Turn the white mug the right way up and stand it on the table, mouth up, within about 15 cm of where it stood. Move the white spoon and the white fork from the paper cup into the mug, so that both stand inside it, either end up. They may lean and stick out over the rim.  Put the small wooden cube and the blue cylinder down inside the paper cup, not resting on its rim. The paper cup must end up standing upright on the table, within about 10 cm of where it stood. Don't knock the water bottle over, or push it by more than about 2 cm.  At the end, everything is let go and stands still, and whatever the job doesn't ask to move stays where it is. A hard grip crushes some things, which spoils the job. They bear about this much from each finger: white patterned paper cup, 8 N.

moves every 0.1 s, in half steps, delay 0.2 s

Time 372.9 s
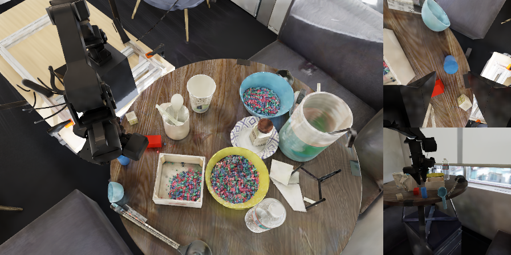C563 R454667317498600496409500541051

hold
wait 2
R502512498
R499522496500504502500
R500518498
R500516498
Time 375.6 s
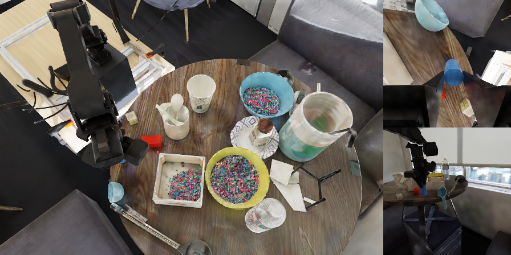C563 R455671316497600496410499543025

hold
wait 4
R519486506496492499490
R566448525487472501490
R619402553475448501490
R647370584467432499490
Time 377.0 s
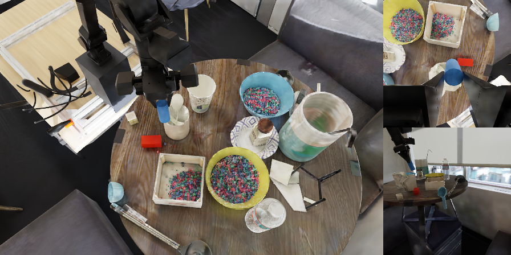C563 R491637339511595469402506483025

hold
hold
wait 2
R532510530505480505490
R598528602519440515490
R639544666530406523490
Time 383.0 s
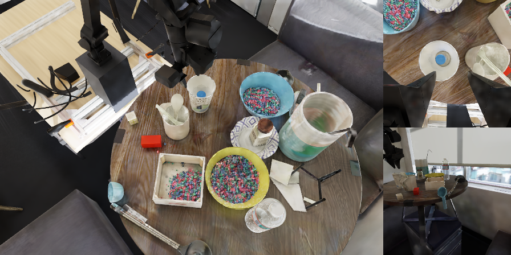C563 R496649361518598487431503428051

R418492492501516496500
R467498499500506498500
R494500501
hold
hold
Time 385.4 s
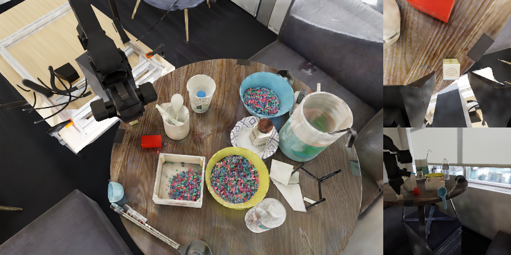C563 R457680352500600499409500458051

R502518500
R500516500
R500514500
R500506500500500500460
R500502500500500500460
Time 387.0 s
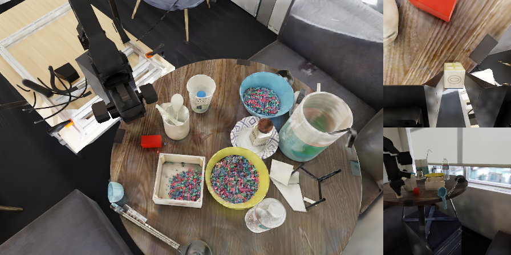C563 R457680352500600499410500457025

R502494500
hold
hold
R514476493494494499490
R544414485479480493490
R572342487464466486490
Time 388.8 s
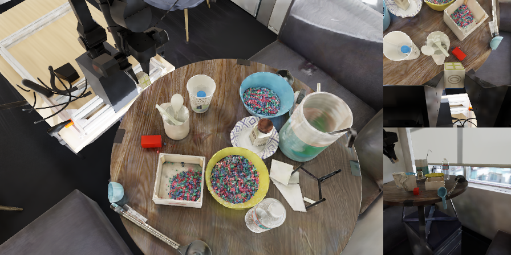C563 R478636353519594471432492427025

R680574558499410512490
R668576574500414510490
R613556562500440508490
R545526528499474504490
R509506504
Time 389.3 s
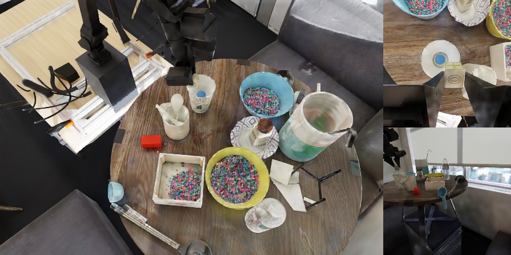C563 R512652367525596487489490401025

hold
hold
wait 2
R500510500505500507490
R502522500509500514490
R502528498511500517490
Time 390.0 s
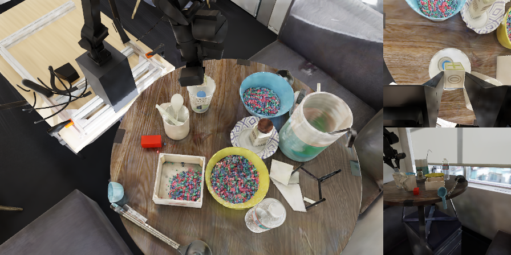C563 R513654367522597488489491401025

R502528498511500517490
R502528500511500517490
R502530500510500519490
R500520498505500513490
R500520500504500509490
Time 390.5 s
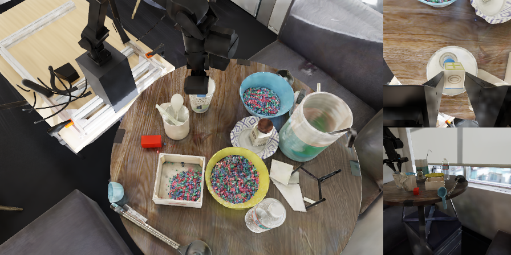C563 R513661367508600497490498401025

R502522500507500508490
R500526498505500507490
R502526500
R500514500500500500514
R500506500500500500510
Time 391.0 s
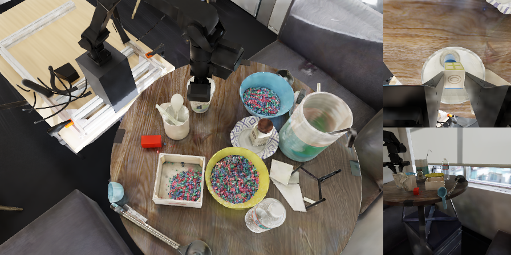C563 R513665366503600499490500400025

R500500500500500500510
hold
R500490500
R500480502
R498474500
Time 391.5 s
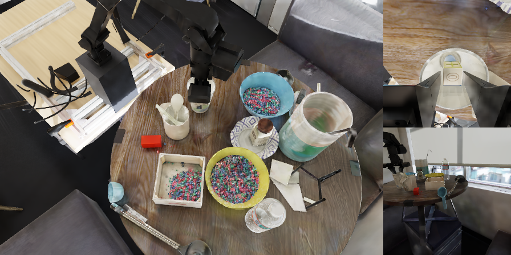C563 R513666366503600499490500400035

R498476502
R500474500
R500476502
R500476500
R498476500
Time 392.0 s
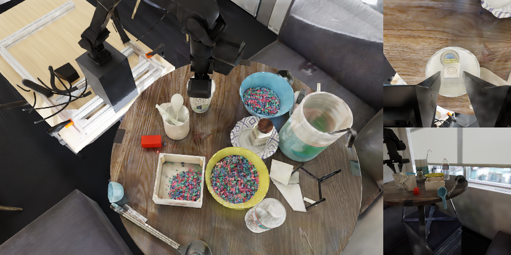C563 R513659367503600499490499400035

R493478503494500489500
R490476506485500474500
R489476506482500469515
R489474506483500467515
R493486503490500481505
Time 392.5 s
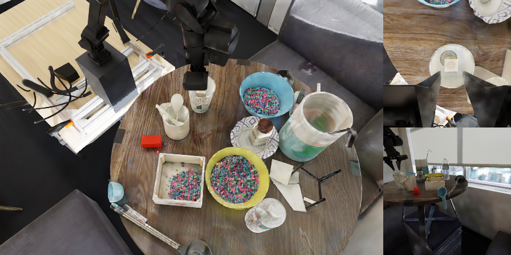C563 R512653367517598491490493401044

R498498502495500495500
hold
hold
hold
hold
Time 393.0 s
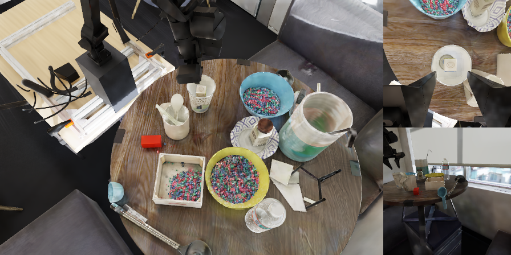C563 R511651368525596487489489401050

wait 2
R479474510
R439426536
R427414541
R458450525
R490490506
hold
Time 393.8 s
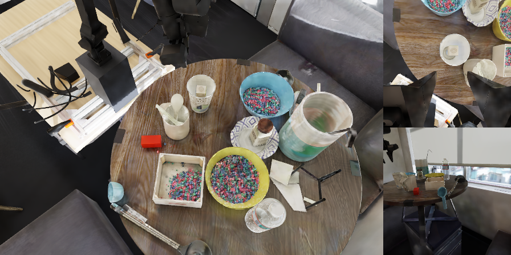C563 R501638374525596487489489401050

hold
hold
hold
hold
hold
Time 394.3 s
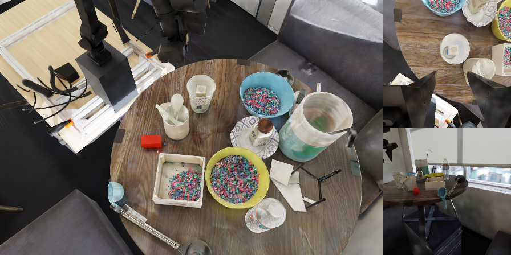C563 R501638374525596487489489401050

hold
hold
hold
hold
hold
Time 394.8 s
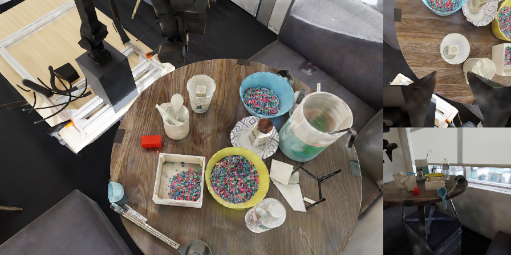C563 R501638374525596487489489401050

hold
hold
hold
hold
hold
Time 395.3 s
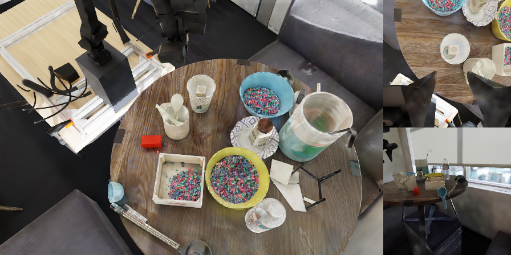C563 R501638374525596487489489401050

done
